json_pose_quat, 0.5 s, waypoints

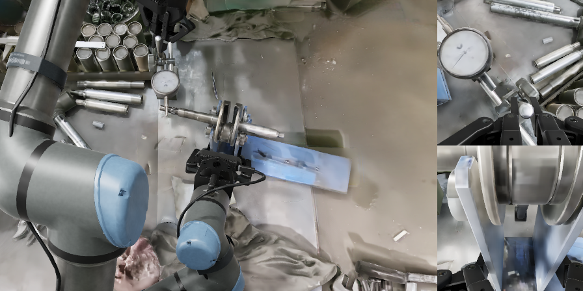R 575 59 101, 79 16 -59, 20 -98 1, 63. L 693 265 235, -43 8 -90, 20 98 0, 14. Camera 288 -41 1048, 29 12 -95, 40 -92 1
{"right": {"position": [0.575, 0.059, 0.101], "rotation": [0.042, -0.886, -0.093, -0.452], "gripper": 0.063}, "left": {"position": [0.693, 0.265, 0.235], "rotation": [0.222, -0.098, -0.970, -0.020], "gripper": 0.014}}

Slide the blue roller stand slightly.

{"right": {"position": [0.569, 0.049, 0.101], "rotation": [0.054, -0.883, -0.119, -0.450], "gripper": 0.023}, "left": {"gripper": 0.000}}
